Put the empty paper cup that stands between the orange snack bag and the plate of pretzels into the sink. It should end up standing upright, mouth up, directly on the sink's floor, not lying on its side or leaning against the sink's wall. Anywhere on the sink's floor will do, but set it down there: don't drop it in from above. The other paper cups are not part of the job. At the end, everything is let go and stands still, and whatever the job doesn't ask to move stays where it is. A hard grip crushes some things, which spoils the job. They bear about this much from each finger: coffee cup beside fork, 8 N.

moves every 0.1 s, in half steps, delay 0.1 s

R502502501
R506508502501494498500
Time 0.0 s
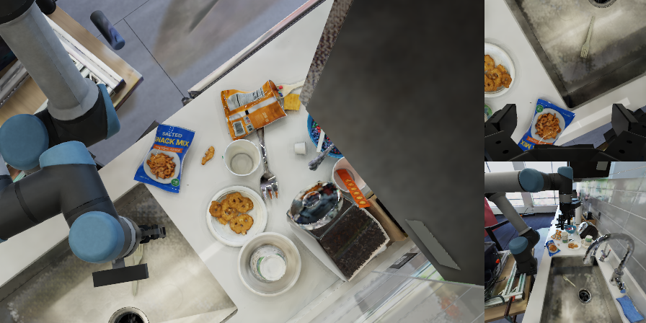C581 R444795259500600504401501483085

R513516503502488494500
R519526505503478492500
R527534508505474491500
R531542512506466489500
R536550516507462485500
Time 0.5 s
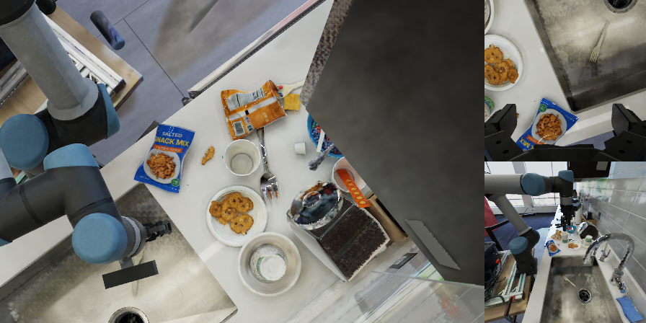C581 R448798260505600505405506470085

R539554518506456482500
R542558521505454481500
R546560526503448480500
R548562530503446477500
R548562533503444474500
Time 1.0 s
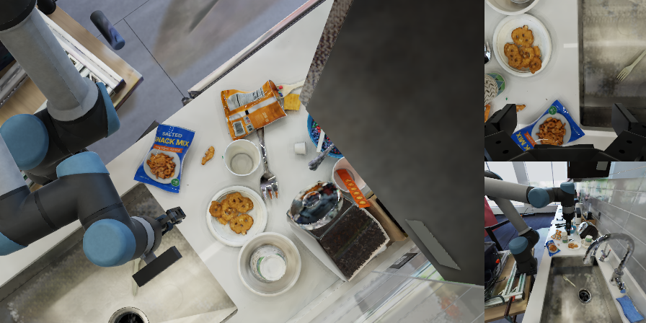C581 R458810263517598512424521439085

R547564537501442473500
R546562541498440470500
R544560545496440469500
R541556548495442468500
R539554551493444467500
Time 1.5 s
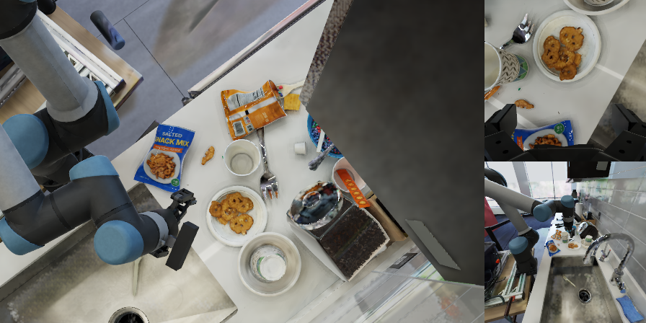C581 R469822271532592521466532412085

R536550554492444465500
R534546554492446465500
R528542555490448467500
R525540555489452466500
R521534554488454467500
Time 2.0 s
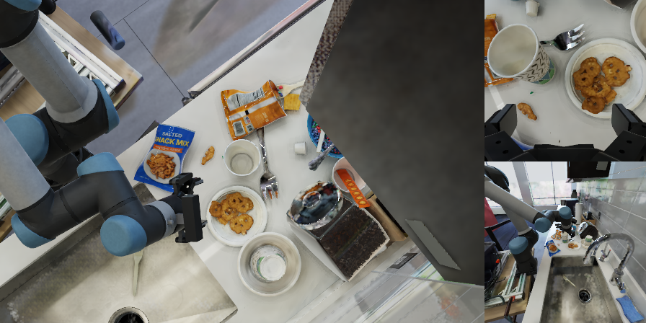C581 R477832282545584531514527405085

R519530553489458469500
R515526550489462471500
R511522547488468473500
R508518542489472476500
R506514538490476480500
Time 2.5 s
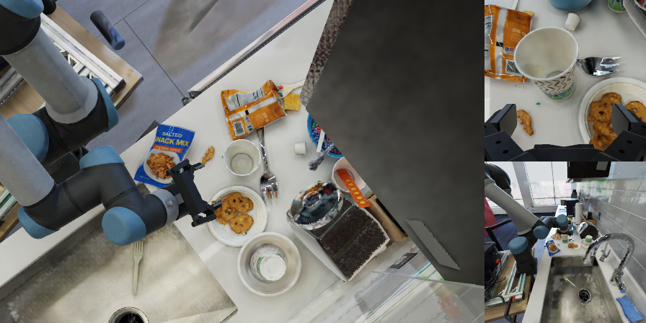C581 R481837292554575537547510412085

R504514531495480483500
R503510525496486489500
R499508517498492493500
R499506512
R497506508
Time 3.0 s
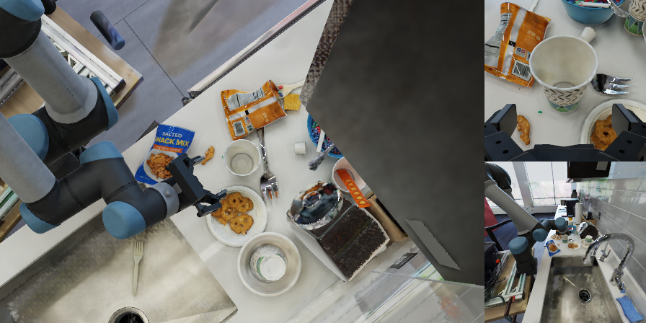C581 R483838297558571540558499418085

R498504506
R496504505
R496504505
R498502503
hold
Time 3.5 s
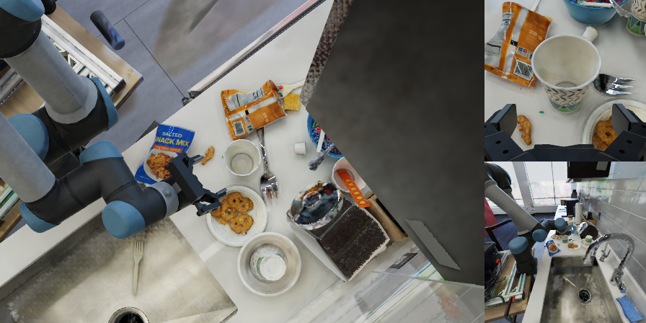C581 R482839297558571541558500419085

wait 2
R508510506
R515518510
R517520511
R518518509
R520520510
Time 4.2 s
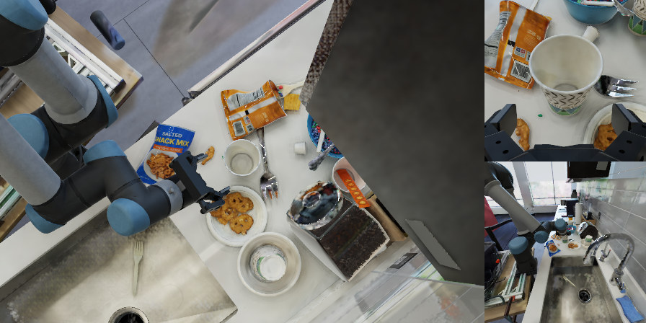C581 R485841299558571541558499418085

R517520511
R517520511
R516520512
R517522514
R514520511
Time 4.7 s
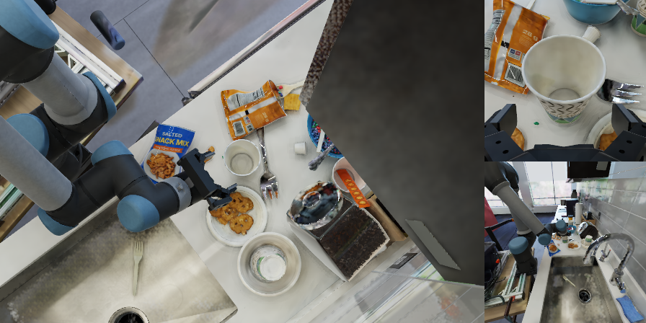C581 R489845301558571541558499418085

R514520511
R513518510
R511516509
R509514507
R511512506
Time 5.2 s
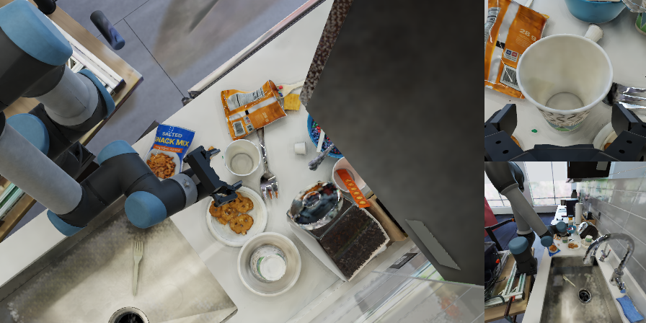C581 R491849303558571541558500418085

R511512506
R509510505
R509510505
R508508503
R507508501
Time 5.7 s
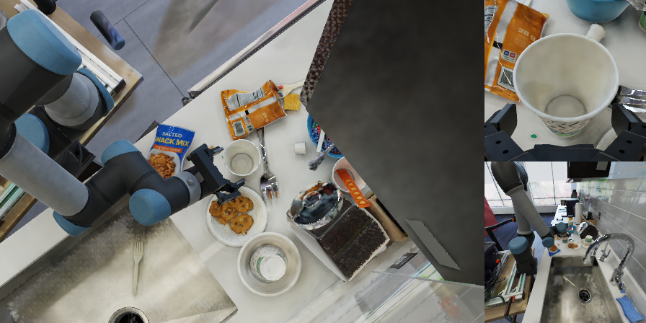C581 R493851305558571541558500418085

R507506501
R507506501
R506506502
R507506501
R507506501
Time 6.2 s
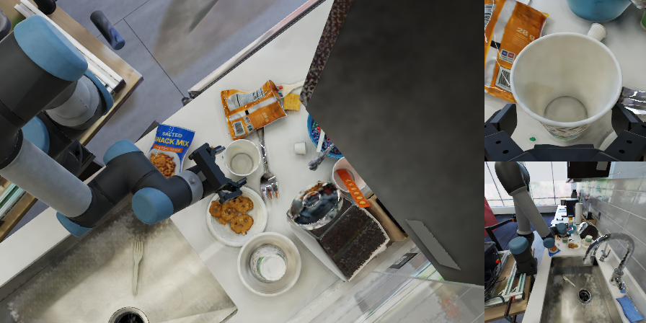C581 R494853305558571541558500418085

R507504501
R504504501
R504504501
R504506501
R504506501
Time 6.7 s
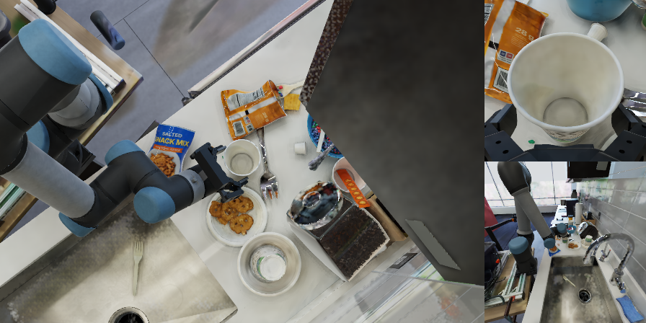C581 R495854306558571541558500418085

R506506502
R507504501
R507504501
R506504499
R503504500
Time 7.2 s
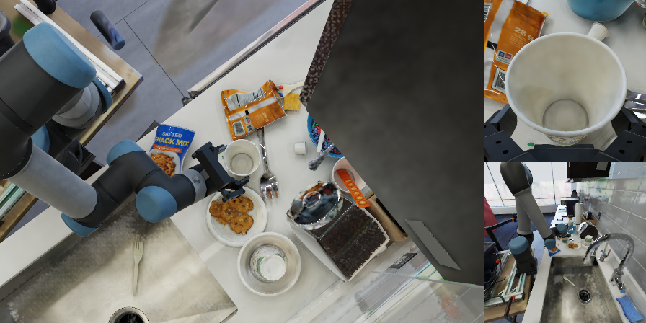C581 R496854307558571541558500418085

R503502500
hold
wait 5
R501500498500500500492
R501500498500500500492
R500500500500500500493
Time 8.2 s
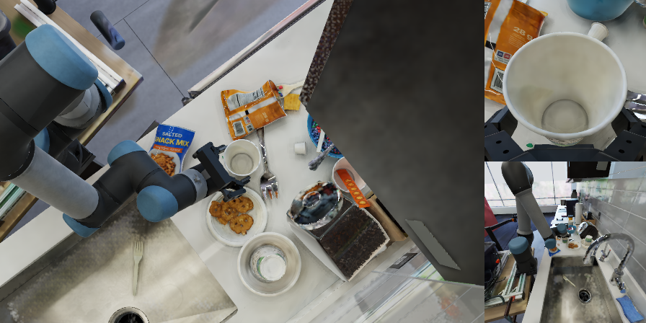C581 R496855306558571541558500419077

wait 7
R503496502
R508492506
R511484509
R512480507
R510474503
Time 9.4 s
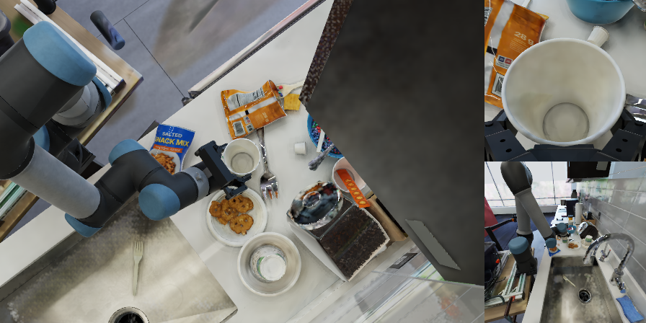C581 R497853308557571541558500419077

R509472502
R506468499
R504464498
R501462496
R501462496
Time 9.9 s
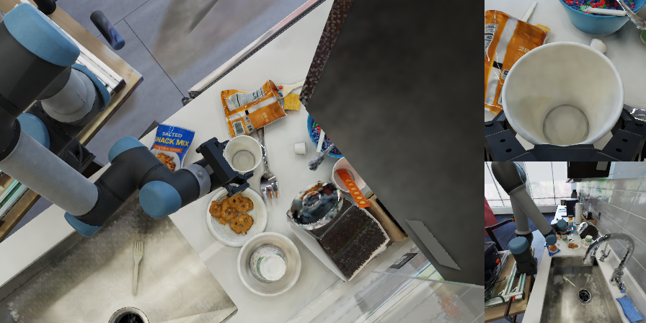C581 R498846308557571541558501419077

R501464496
R501472496
R502484494
R504494495
R504496495
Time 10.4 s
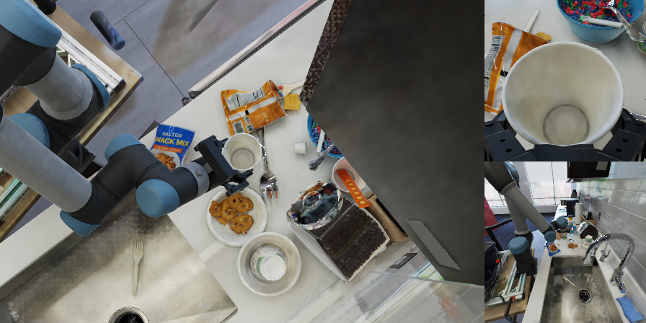C581 R498842308557571541558500419077

R502496497
R502496497
R502498497
hold
hold
hold
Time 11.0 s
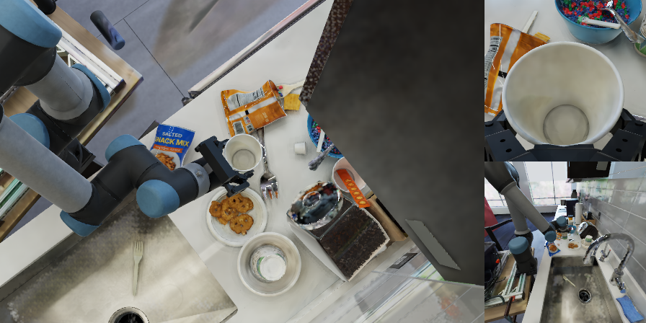C581 R498842308558571541558500419077

hold
R497500490
R494502462500506500500
R484504424499514502500
R471506385499522502500
R452508358499526502500
R435510340499530502500
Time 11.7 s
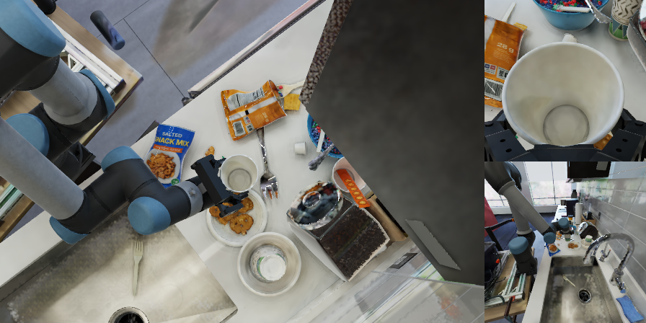C581 R495842293561571535550500413077

R416510332500532503500
R400510335502534501500
R387508345500536500500
R382508362501536498500
R382506382501532498500
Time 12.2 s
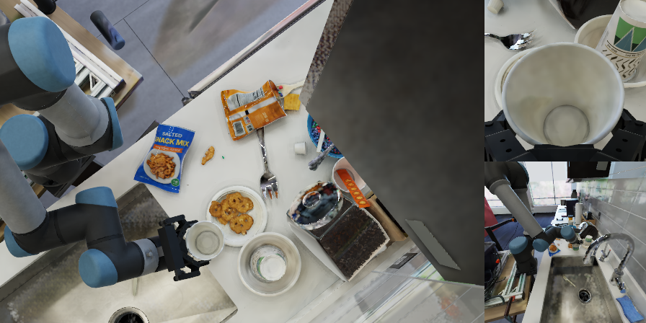C581 R474844255567572518526500403077

R389506402501528498500
R403504426498524499500
R424502448498520499500
R451502472501512498500
R479502491
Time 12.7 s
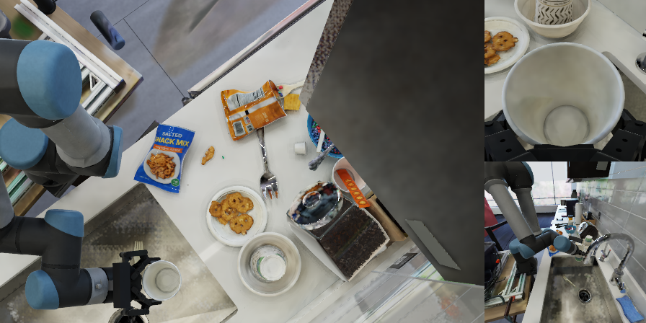C581 R452845235570571503506499400077

R496502502
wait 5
R500506500
R499518494
R498538486
R499558482
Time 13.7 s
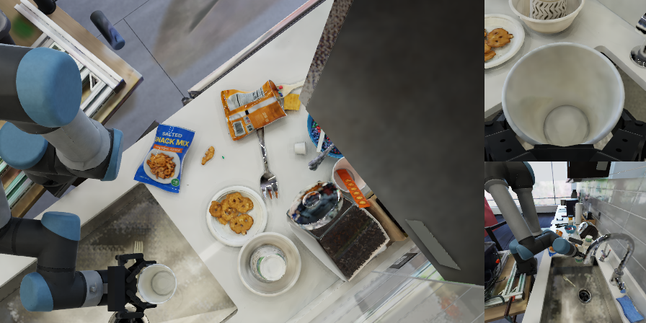C581 R450847234571571503504500400077

R498576480
R498590483
R499600489
R499604494
R501604506
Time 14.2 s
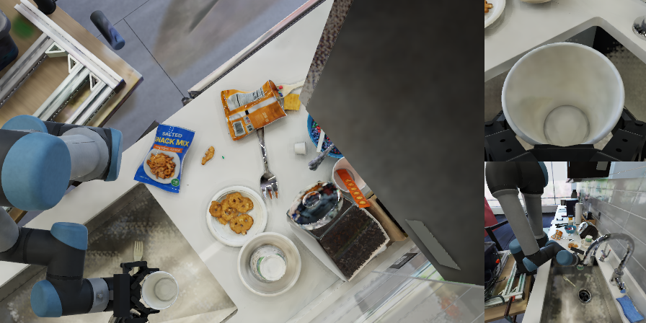C581 R450865230571571503504500400077

R502602514
R501596521
R503584522
R503568525
R503552522
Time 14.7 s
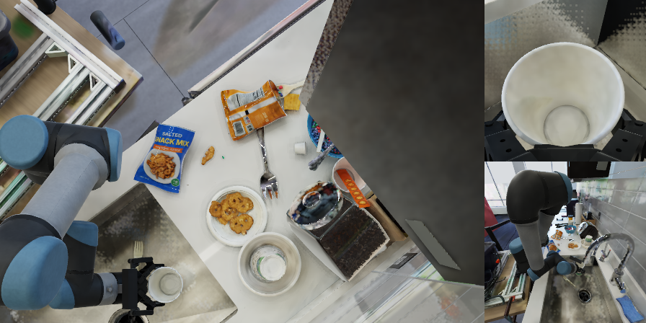C581 R450886232571571503504500400077

R502532517
R501516508
R499504504
R499502504
hold
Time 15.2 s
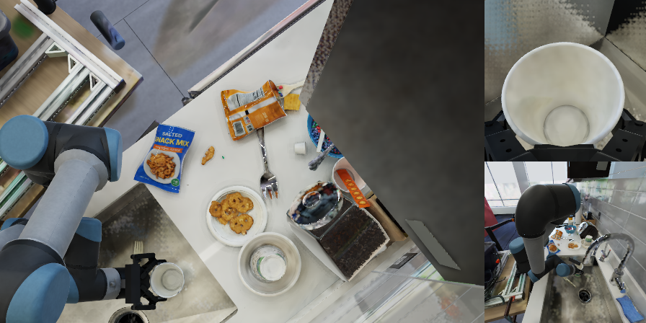C581 R450891235571571503504500400077

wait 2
R500506500
R500510500
R500512500
R500512500
R500510500
R500510497
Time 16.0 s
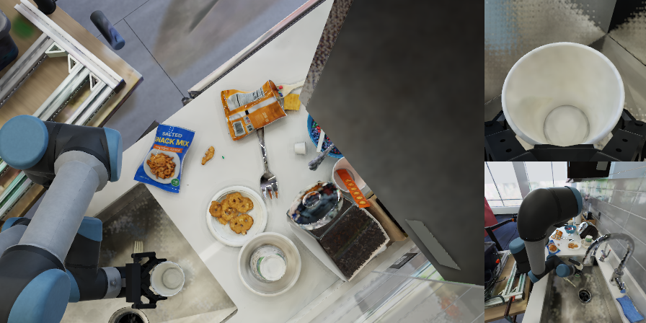C581 R450893235571571503504500400077

R500508497
R500508497
R500506497
R500506497
R500506497
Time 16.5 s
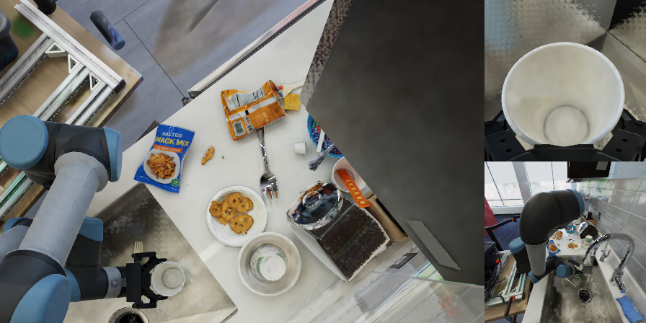C581 R450895235571571503504500400077

R498508499
R497508498
R497506498
R495504496
R495504496
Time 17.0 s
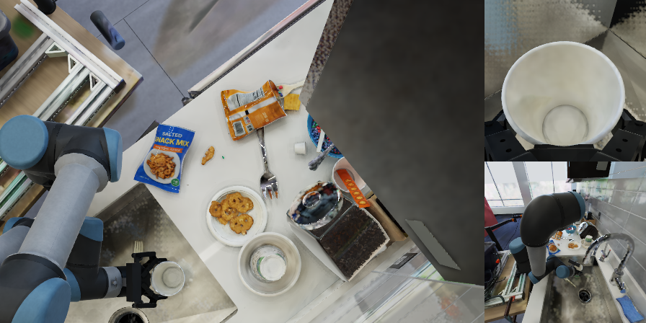C581 R450896235571571503504500400077

R495506496
R495506496
R495506496
R495504496
R497504498
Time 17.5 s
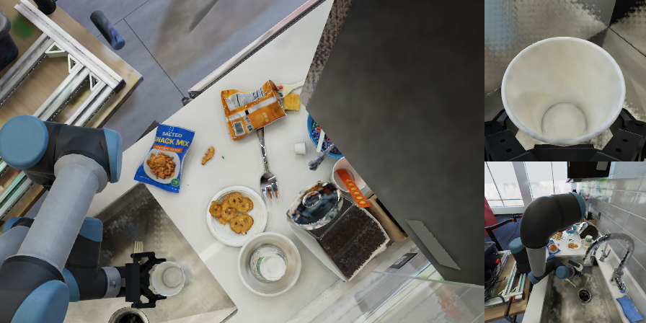C581 R449897235571571503504500400077

R498502496
R498502496
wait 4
R500500500500500500508
R500500500500500500508
R500500500500500500507
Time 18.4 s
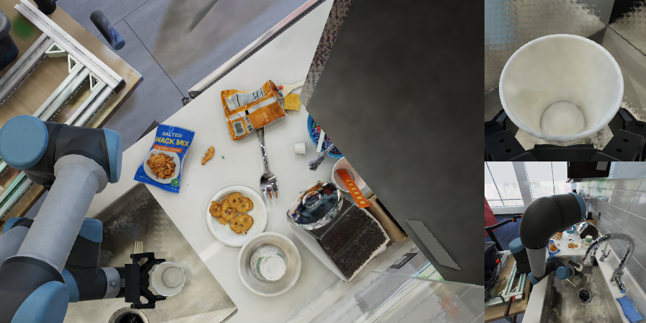C581 R449897235571571503504500400085

hold
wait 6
R493492499
R484484500
R477478500
R477476500
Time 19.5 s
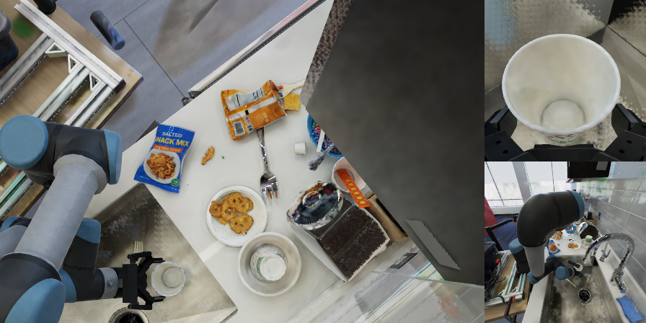C581 R447895235571571503504500400085

R477474500
R477474500
R477474500
R477474500
R478476498
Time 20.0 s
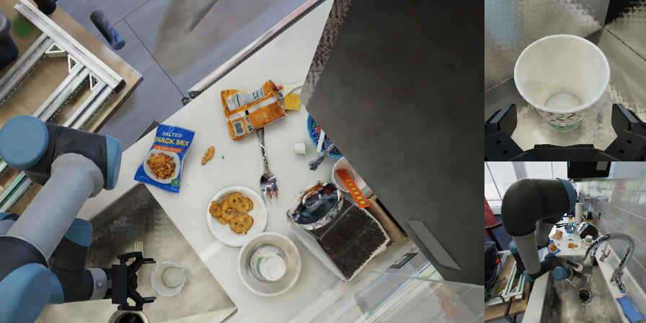C581 R442890235571571503504501400085

R480474500
R482472501
R483470502
R482470501
R483470499
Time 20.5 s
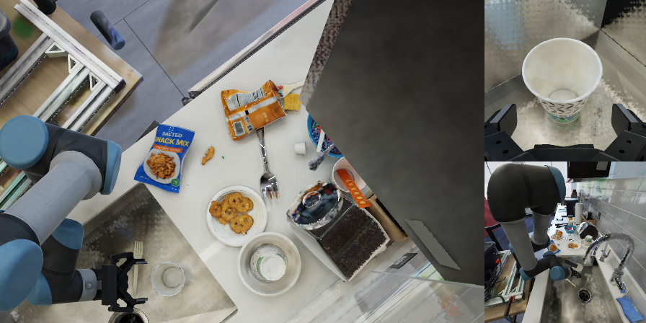C581 R437884234571571503504501400085

R482470501
R483470502
R483472502
R492482501
R497494500
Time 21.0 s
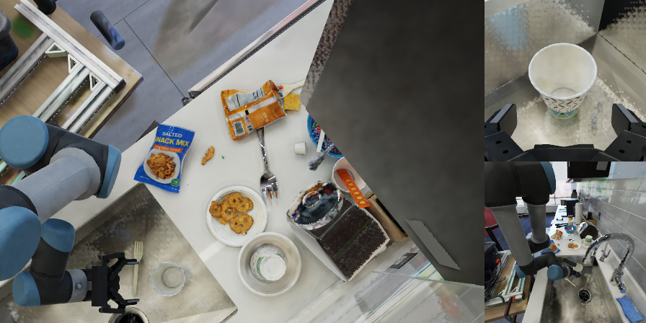C581 R434878234571571503504500400085

hold
hold
hold
hold
hold
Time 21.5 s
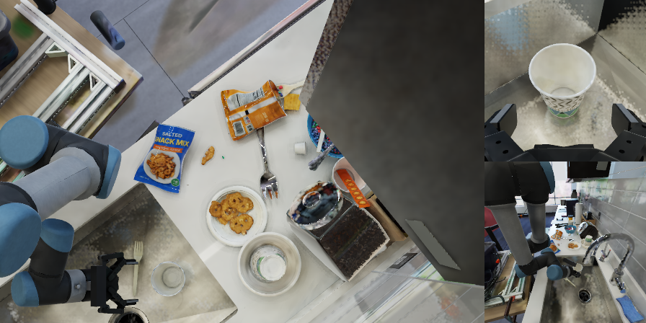C581 R433878234571571503504500400085

hold
hold
hold
hold
hold
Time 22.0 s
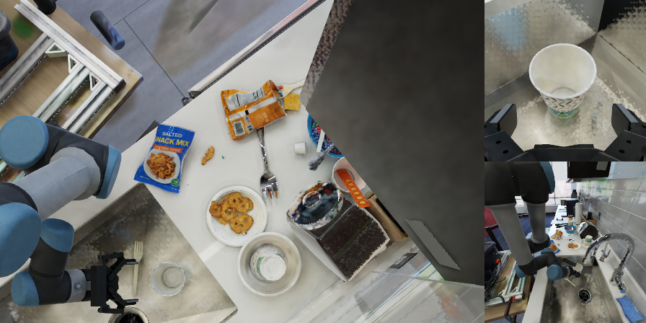C581 R433878234571571503504500400085

hold
hold
hold
hold
hold
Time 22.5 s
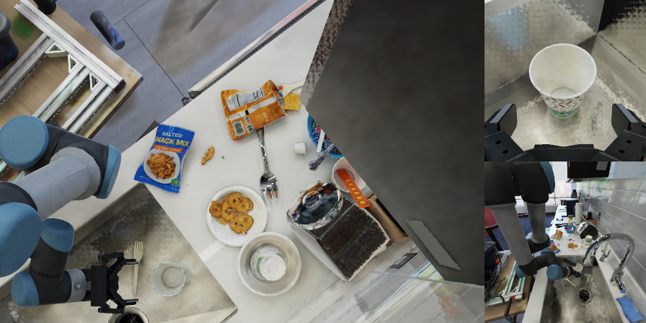C581 R433878234571571503504500400085

done
